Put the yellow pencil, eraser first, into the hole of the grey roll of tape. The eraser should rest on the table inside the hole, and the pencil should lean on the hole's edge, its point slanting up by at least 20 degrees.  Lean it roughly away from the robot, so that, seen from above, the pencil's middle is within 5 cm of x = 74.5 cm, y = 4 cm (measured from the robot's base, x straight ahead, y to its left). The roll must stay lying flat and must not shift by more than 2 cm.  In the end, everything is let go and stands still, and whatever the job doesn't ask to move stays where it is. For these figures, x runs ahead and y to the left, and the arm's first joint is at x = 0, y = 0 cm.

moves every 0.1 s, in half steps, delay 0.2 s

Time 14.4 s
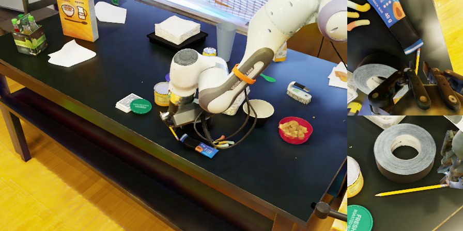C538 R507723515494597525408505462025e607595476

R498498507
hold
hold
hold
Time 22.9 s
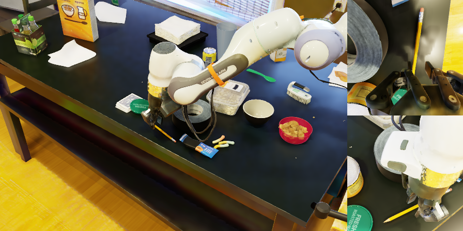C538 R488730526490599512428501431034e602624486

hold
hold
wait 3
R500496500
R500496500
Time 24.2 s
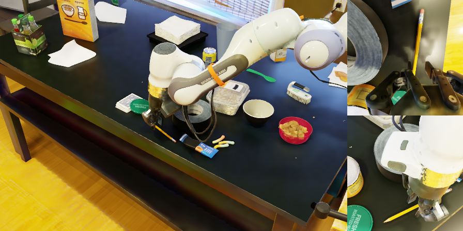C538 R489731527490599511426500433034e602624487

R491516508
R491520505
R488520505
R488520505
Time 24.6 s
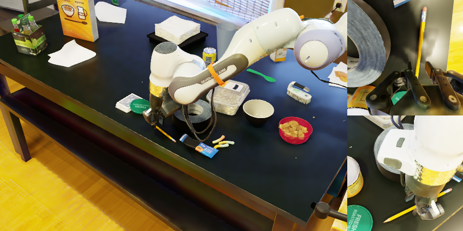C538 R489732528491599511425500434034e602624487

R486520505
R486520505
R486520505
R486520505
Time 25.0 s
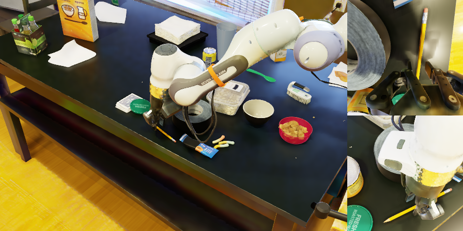C538 R490734528491599511425500434034e602625487

R486520505
R484518506
R486522505
R486522505500504503465
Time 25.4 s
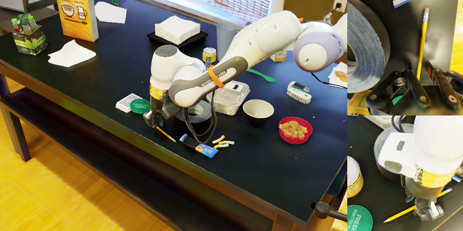C538 R490735528490599511425500434034e602626487

R487522504500504503465
R500500500500500500469
R500500500500500500478
R500500500500500500487
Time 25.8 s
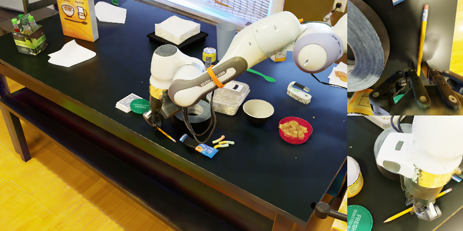C538 R489734528490599511424500435013e602626487

R500500500500500500494
R500500500500500500494
R500476500500500500494
R501450501
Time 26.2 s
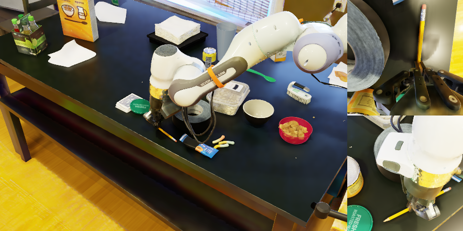C538 R489734528490599511424500435006e602625487

R507410505
R517380509499498499494
R539364521497484497494
R561362534497470494494
R590392553507460505494
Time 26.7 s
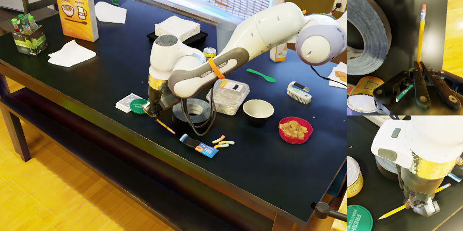C538 R488720531487598513425499434006e604616489

R612422568516456515494
R622462570522456526494
R629494564524456527494
R607512524516466515494
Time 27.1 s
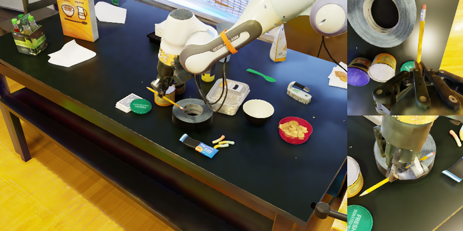C538 R496704545475595517438498421006e613599494

R567510493510478507494
R525494474506486503494
R498484472504488502494
R491482478503490500494
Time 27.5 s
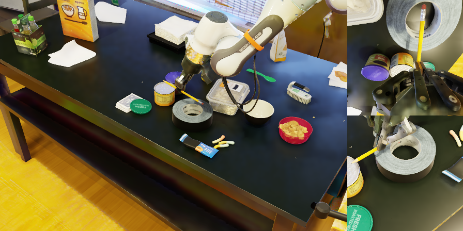C538 R510708551467592519447499415006e621590498

R491484487504492499494
R493490495503494500494
R497496500
hold
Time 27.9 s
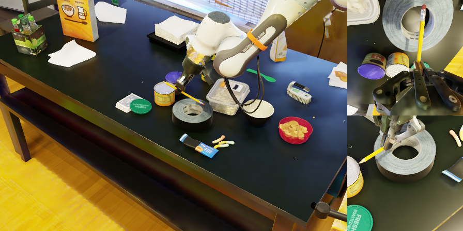C538 R509705548466592519450500413006e622588497

R500504503
R500504503
hold
hold
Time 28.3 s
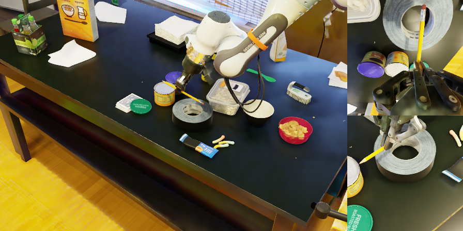C538 R509705548466592519451500413006e622588497

hold
hold
hold
R499504501
R499504501
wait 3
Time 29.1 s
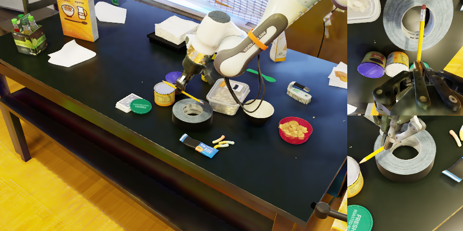C538 R509706548466592519451500413006e622588497

hold
R497498503
R497498503
R497498503
R490502507505500509494
R483504508509500516494
R480510510516500526494
R483518511518502532494
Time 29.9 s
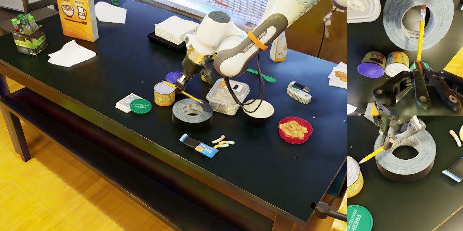C538 R508705549464591520452500412006e621589497

R493526501520504536494
R500528492520504536494
R511528485518504535494
R516526479517502533494
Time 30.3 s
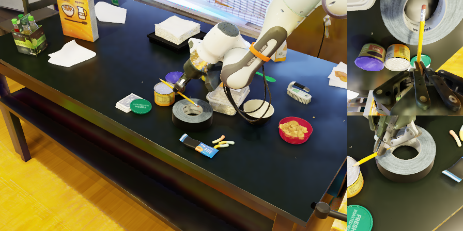C538 R506709551450581529452501412006e616593494

R519524482510504526494
R522526488505504517494
R521516494502506511494
R520506501501506507494
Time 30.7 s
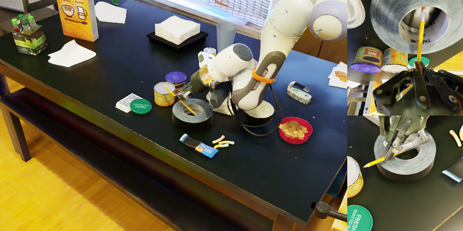C538 R508717547440573533453501412006e609598486

R518496502501506507494
R517496501500506506494
R516496499500506506494
R514496501500506506494
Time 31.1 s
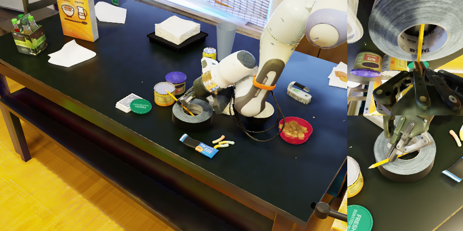C538 R509719547439572533453501412006e607601484

R514496501501506504518
R514496501500506503518
R513496499500506503517
R510492502501506504508
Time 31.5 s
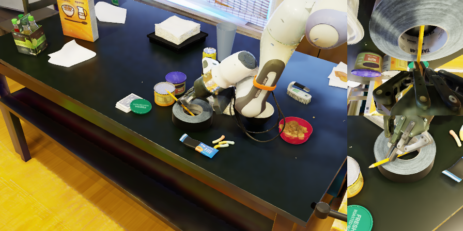C538 R510719546439572533453501412016e607601484

R507488502501504504500
R503490500
R501492499
R501494501
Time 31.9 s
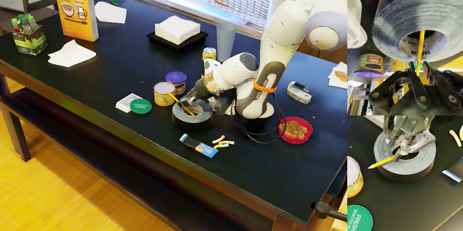C538 R511719546439571535451501413024e606601483

R501496501
hold
hold
R512478492499500501516
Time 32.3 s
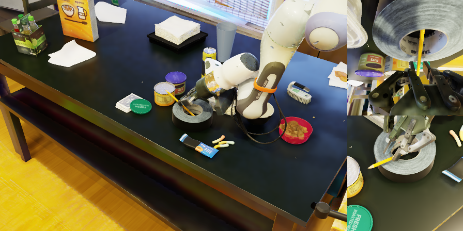C538 R511718547439571535451501413024e606601482

R523456487500500500516
R528420483489500483540
R530390483480500464540
R518380487472500452540
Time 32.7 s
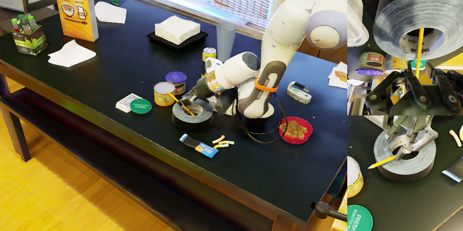C538 R513716546439571535450500413043e610596484

R514380501480498461536
R508374514481494458527
R507422513487492468519
R500460508492492480510
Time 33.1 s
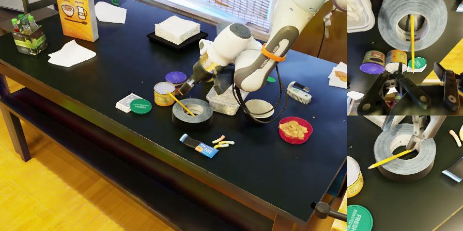C538 R514700544456586525448499415078e623582491

R497490508496494490500
R497508506497496494500
R495508507
R494504511
